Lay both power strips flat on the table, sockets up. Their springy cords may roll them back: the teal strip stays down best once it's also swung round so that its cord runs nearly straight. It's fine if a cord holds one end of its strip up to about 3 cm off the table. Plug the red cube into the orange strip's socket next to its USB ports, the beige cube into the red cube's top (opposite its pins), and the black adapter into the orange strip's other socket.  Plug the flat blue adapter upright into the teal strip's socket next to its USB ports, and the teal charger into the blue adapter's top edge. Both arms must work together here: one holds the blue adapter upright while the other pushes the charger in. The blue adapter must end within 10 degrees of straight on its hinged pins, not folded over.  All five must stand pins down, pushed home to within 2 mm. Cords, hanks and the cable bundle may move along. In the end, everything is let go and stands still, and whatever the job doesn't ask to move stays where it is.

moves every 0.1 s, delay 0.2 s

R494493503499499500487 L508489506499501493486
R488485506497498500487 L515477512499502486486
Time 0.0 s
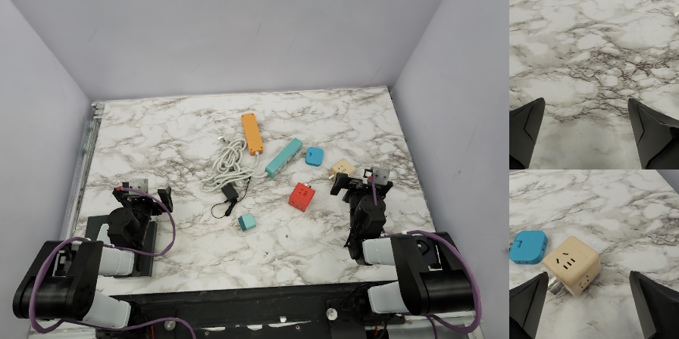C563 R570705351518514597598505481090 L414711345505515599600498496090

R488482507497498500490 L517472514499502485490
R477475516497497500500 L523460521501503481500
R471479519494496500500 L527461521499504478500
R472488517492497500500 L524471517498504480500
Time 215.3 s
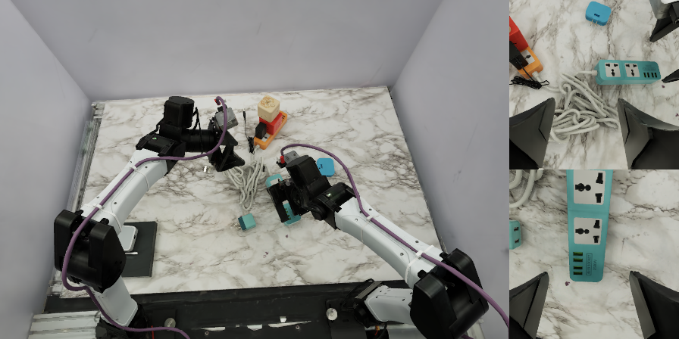C563 R521703330472582549588502547089 L484681356588542522531483406067

R530509503501468504500 L481526465495501530500
R526511505502466505500 L480526466495501530500
R523511509503464507500 L480525466495501530500
R521510513504464508500 L479525466495501530500
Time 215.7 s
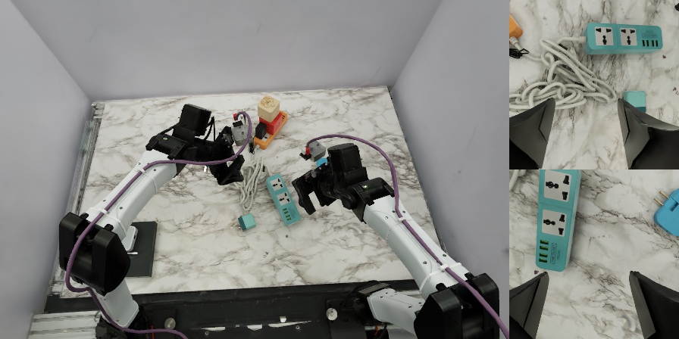C563 R534698334460578548579503561089 L482689347575564517534485407067

R519506519507464510500 L478525467494501530500
R517504521508464511500 L478527467494501531500
R516506522508464512500 L478528468493501531500
R517509522508465512500 L477530467493500532500
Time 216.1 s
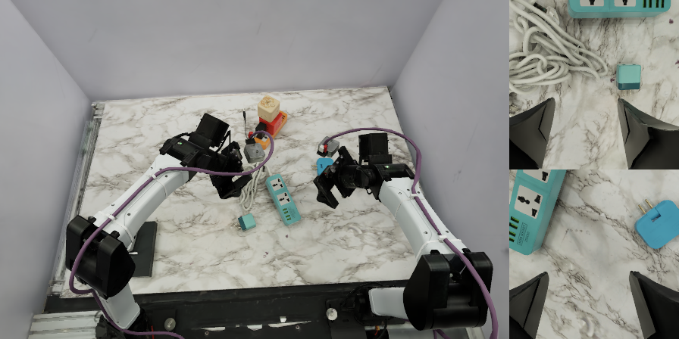C563 R545701341446575538562505579089 L480695338556582513536490407067

R516512521507466513500 L476529467493500531500
R515514520506467513500 L476527467493499531500
R506511510505474512500 L479518475494498524500
R502512508504477512500 L480516477494498522500
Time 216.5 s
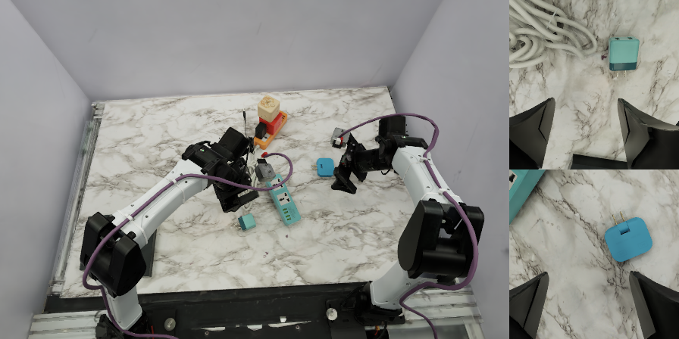C563 R554704352433569525538503593089 L477703330533594507536495407067

R499511504502481512500 L480513479495497520500
R501510511502482512500 L482512479495498519500
R500512506500486512500 L485510480495498517500
R498512500498490511500 L487506485496499512500
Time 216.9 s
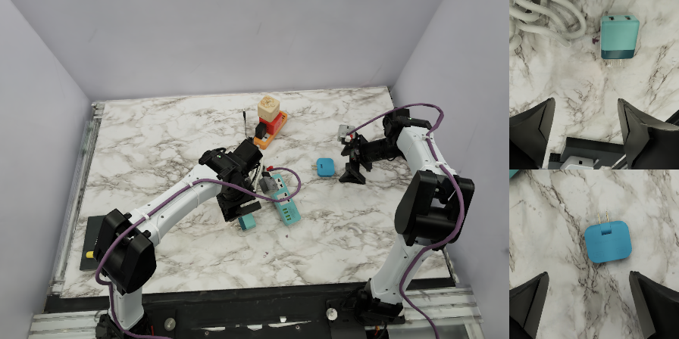C563 R558707360426565514517498598089 L474708325515599503537497407067

R496509497497493510500 L488502490497498509500
R494507499498495510500 L489499492498499506500
R494508500498496509500 L490499492498499506500
R493509499497496509500 L490499492497499505500
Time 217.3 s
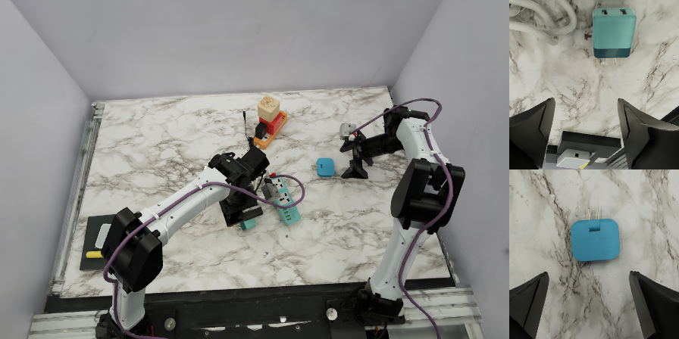C563 R560710364423563508507497600089 L473710323508600502537499407067

R494509499497497509500 L491499492497499505500
R494509500497497509500 L492499492497499504500
R494509499496498509500 L494499494498500503500
R494507497496498509500 L497500497
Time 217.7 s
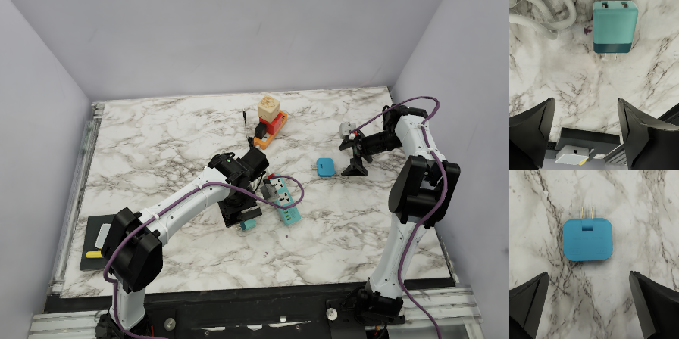C563 R560712366422562506504496600089 L472710322506600501538499407067

R493505494496499509500
R493503492496500508500
R493503492496500508500
R493503493496500508500
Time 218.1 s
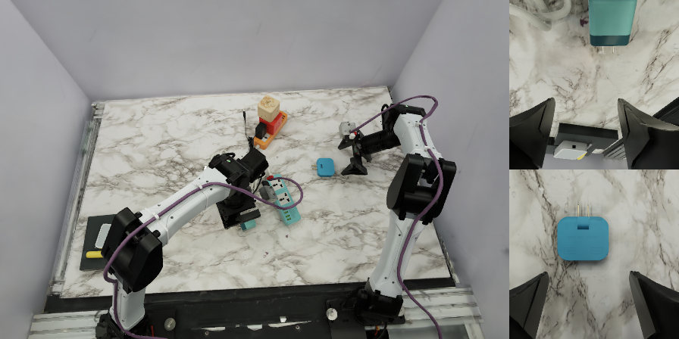C563 R560714368421562504502496600089 L471710320503600499538498408067

R493503493496500508500
R494503493496501507500
R496502496497501505500
R498500497499501503500
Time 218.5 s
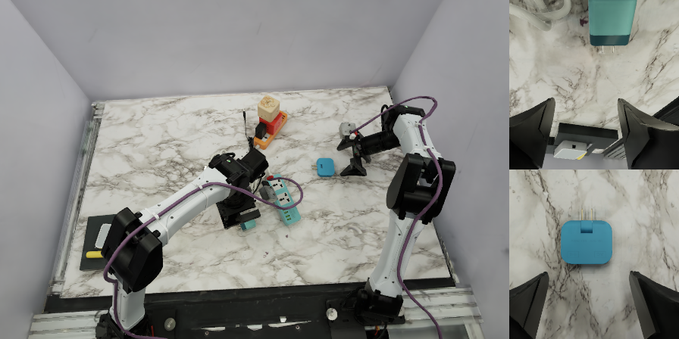C563 R559714367419559502501498600089 L471710320503600499538498408067

R498501498
R499502498
R500503498
R500503498
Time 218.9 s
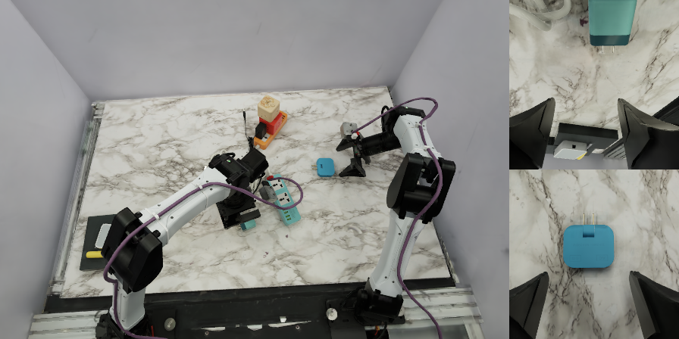C563 R559713366417556503502499600089 L471710320503600499538498408067

R500503498
R500502499
hold
hold
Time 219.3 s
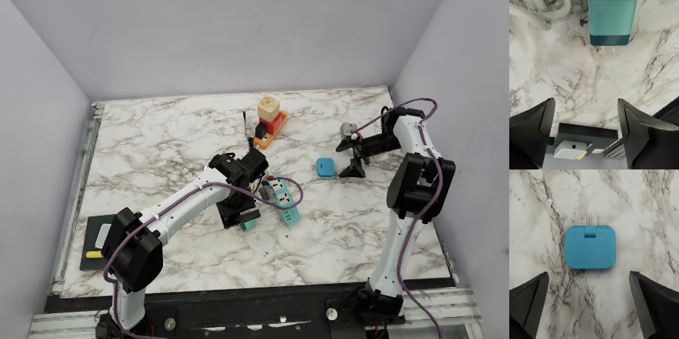C563 R558714366417556502502500600089 L471710320503600499538498408067

hold
hold
hold
hold
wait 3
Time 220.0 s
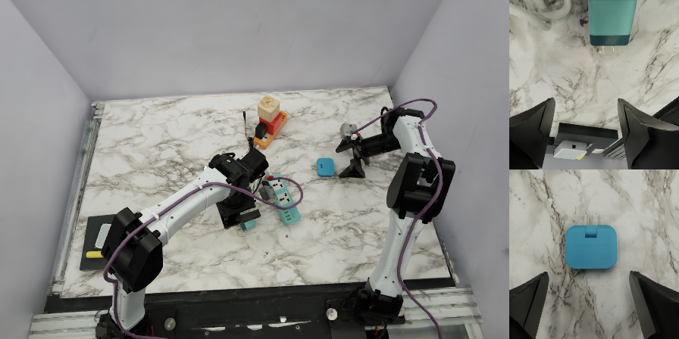C563 R558714366417556502502500600089 L471710320503600499538498408067

hold
R494507500
R488514501
R484518501
R485512502
R485508504
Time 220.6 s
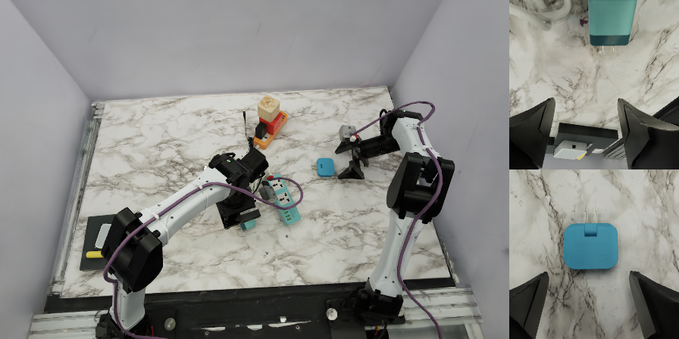C563 R558717365417556502503500600089 L471710320503600499538498408067

R488505504
R489504503
R489502504
R490499504
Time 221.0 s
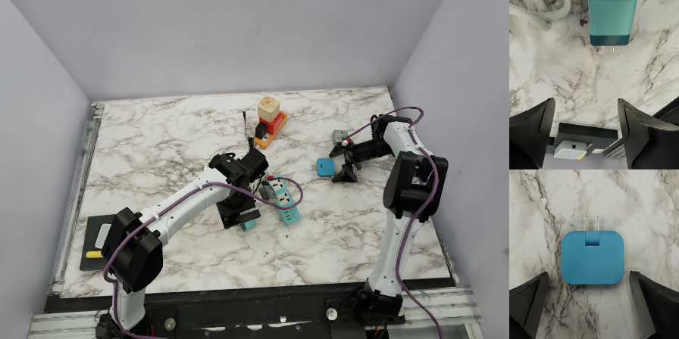C563 R554722365417556502502501600089 L471710320503600499538498408067

R490501502501500500492
R490503501500500500492
R489505500500499499493
R490505500
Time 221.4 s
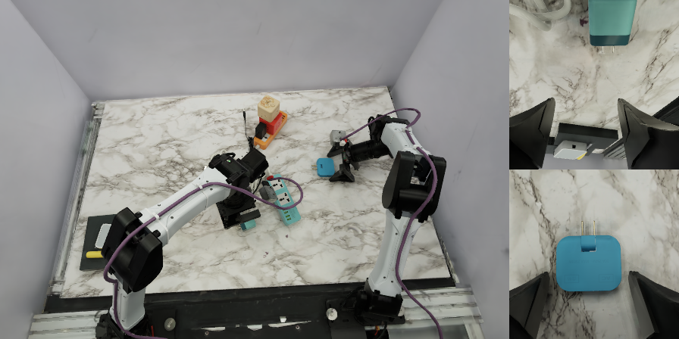C563 R553723366417556503504500600085 L471710320503600499538498408067

R492505499
R493505498
R495505497
R496505497
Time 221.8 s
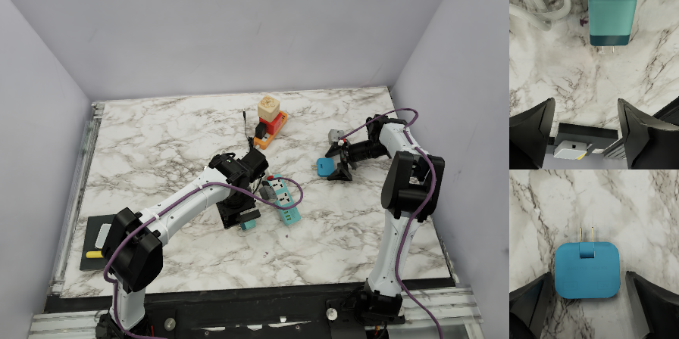C563 R551723367416555503504500600081 L471710320503600499538498408067

R496505497
R496505497
R498504497
R500504498
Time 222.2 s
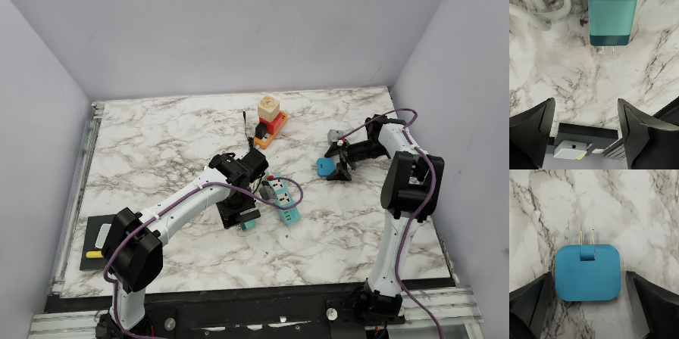C563 R550723367416555503504500600081 L471710320503600499538498408067

R501504498
R502504499
R502504499
R502504499
R502504499
R501503499
R501503499
R501503499
R501503499
R501503499500500499460
R501503499500500499460
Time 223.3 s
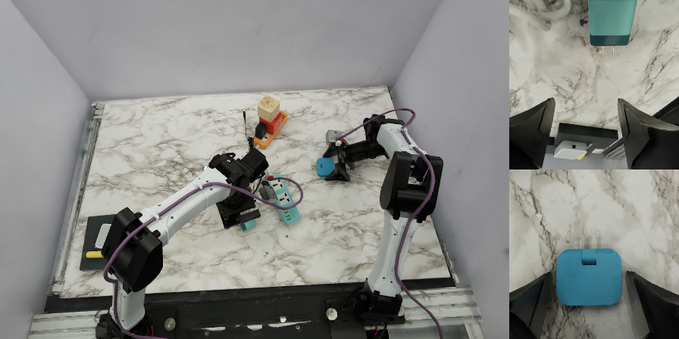C563 R550723366416555503503500600081 L471710320503600499538498408067

R502503499500500499460
R502503499499500499460
R502503499499500499460
R502503499499500499460
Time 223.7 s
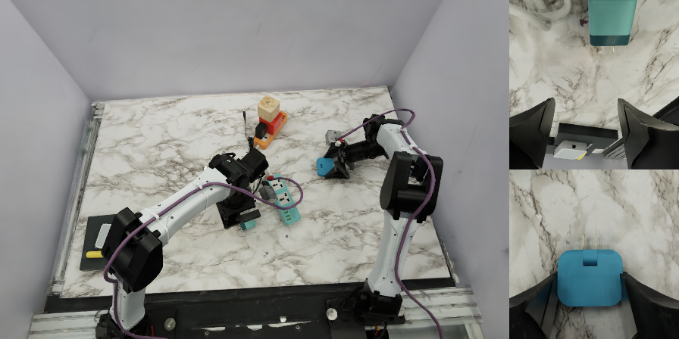C563 R549723366416555503503499600065 L471710320503600499538498408067

R502488499 L509494499
R502473499 L518489498
R502469500 L521487499
R501465497495505499490 L523489496
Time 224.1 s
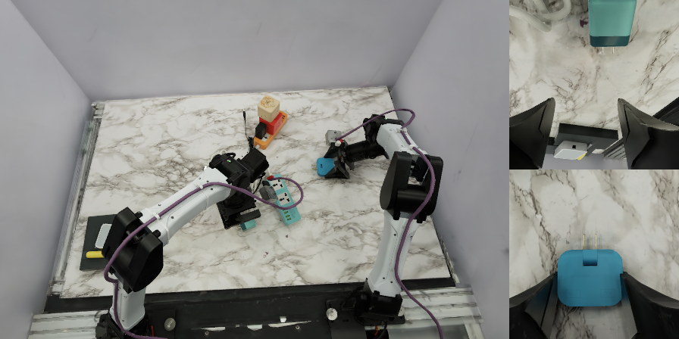C563 R549723366417555503503499600065 L472710321503600499538498407067

R499461495490512501490 L520493494499497501500
R497459494486518502490 L523502494498496501500
R494458493484521503490 L527510494498496501500
R493461493483522504490 L518509494499496501500
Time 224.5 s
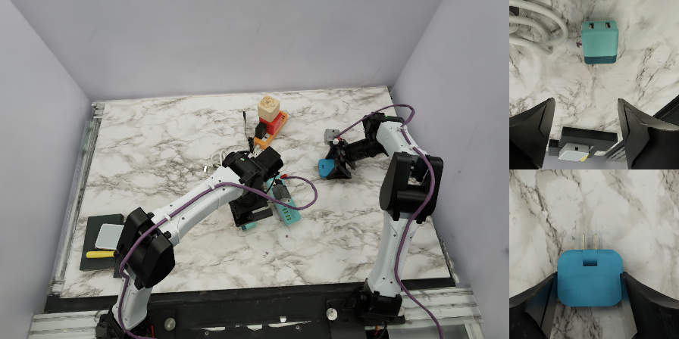C563 R550721364420560501506507600065 L480707321505600501535499406067

R493465495483523504490 L509504495499496501500
R493468495483523504490 L501497497500496501500
R493468495483523504490 L499494500500496500500
R493467496483523503490 L499494500500496500500
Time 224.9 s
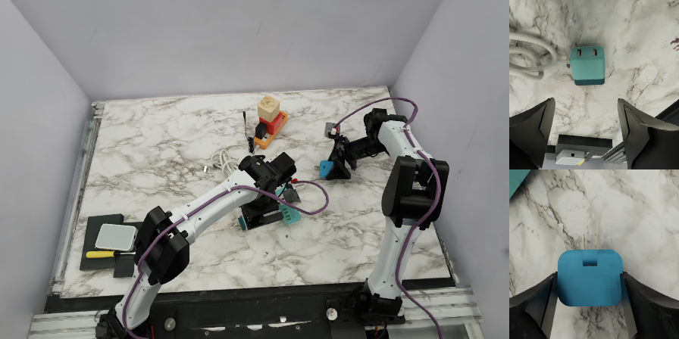C563 R550716361423564504525524594065 L486711320503600499534498406067

R493467497484523503490 L499495500500496500500
R493468496484523503490 L499496500500497500500
R492468495484523504490 L499498500
R492469495484523504490
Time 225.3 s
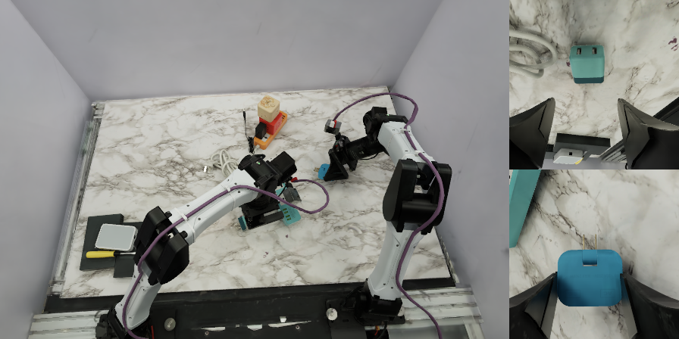C563 R549714358426567506543540581065 L486710320503600499536498407067

R492469496484523504490
R492469496484523504490
R492469496484523503490
R493470495484523503490
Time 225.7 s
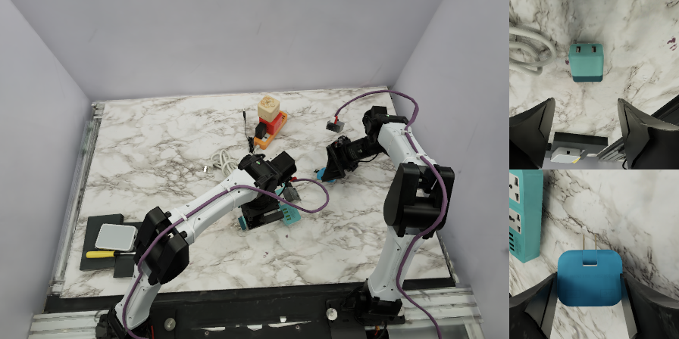C563 R548711354430571507559552562065 L486710320503600499538498407067

R492470494484523503490
R492470493484523504490
R492471493484523504490
R492471493483523504490
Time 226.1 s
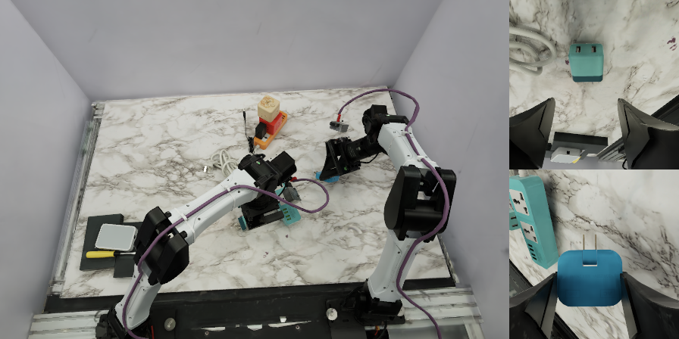C563 R547709352434575508571559538065 L486710320503600499538498407067

R492471492483523503490
R491471491482523503490
R491471490482522503490
R491471489482522504490
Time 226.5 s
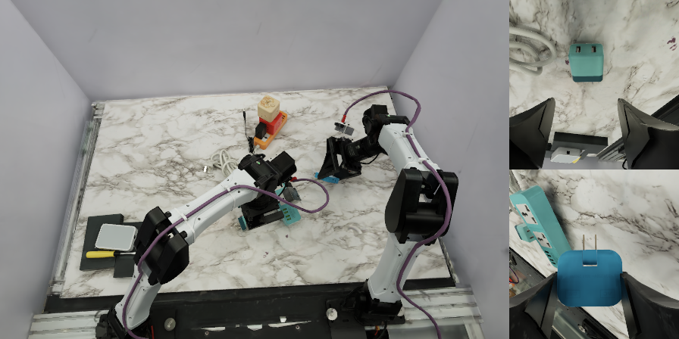C563 R546707350438578508578561513065 L486710320503600499538498407067

R492472489482523504490
R492472489482523504490
R492472489482523503490
R491472489482523503490
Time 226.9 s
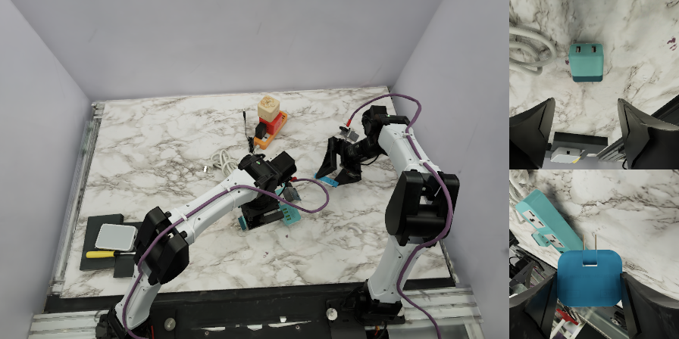C563 R545705347441581505580559486065 L486710320503600499538498407067

R491473489482523503490
R491473488482523503490
R491473489482523503490
R491474489481523503490
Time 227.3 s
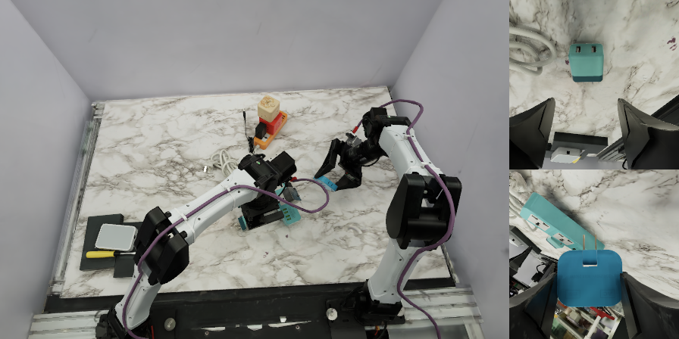C563 R544703343444583501576552460065 L486710320503600499538498407067

R491474489481523504490
R491475488481523504490
R492475488481523503490
R493476491487518503490
